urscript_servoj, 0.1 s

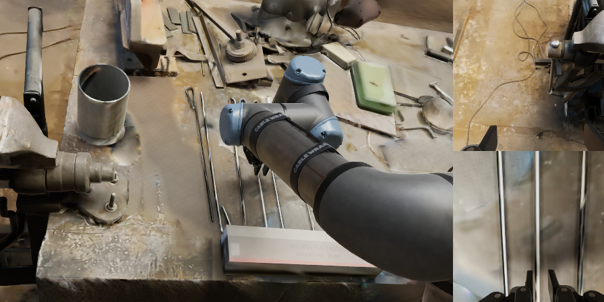R joints -88 -120 -90 -59 90 189, 661 -416 32, 1 0 -100, 11 99 0, 19. L joints -43 -52 -111 -85 70 42, 368 376 381, 48 2 -87, 2 -100 -2, 88. Camera -4 5 881, 62 -30 -73, -19 -96 23
servoj([-1.5305, -2.1017, -1.5658, -1.0352, 1.5688, 3.2937]) # right
rq_move(201) # right
servoj([-0.7552, -0.9102, -1.9352, -1.4917, 1.2278, 0.7348]) # left
rq_move(0) # left

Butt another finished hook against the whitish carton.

servoj([-1.5206, -2.0935, -1.5339, -1.0734, 1.5687, 3.3035]) # right
rq_move(203) # right
